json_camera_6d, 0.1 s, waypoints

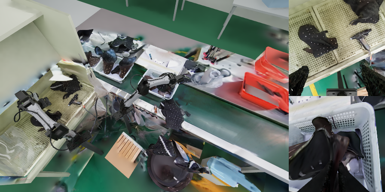R 247 -132 1375, 3 -9 100, 82 57 3, 12. L -773 78 1047, -29 13 95, 79 -53 31, 94. Camera 1315, 0 -51 -86
{"right": {"position": [0.247, -0.132, 1.375], "rotation": [0.568, -0.819, -0.086, 0.823, 0.568, 0.026], "gripper": 0.012}, "left": {"position": [-0.773, 0.078, 1.047], "rotation": [-0.542, -0.839, -0.049, 0.789, -0.528, 0.315], "gripper": 0.094}}

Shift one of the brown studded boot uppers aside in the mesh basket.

{"right": {"position": [0.240, -0.135, 1.382], "rotation": [0.606, -0.792, -0.074, 0.795, 0.602, 0.069], "gripper": 0.000}, "left": {"position": [-0.773, 0.078, 1.047], "rotation": [-0.542, -0.839, -0.049, 0.789, -0.528, 0.315], "gripper": 0.094}}
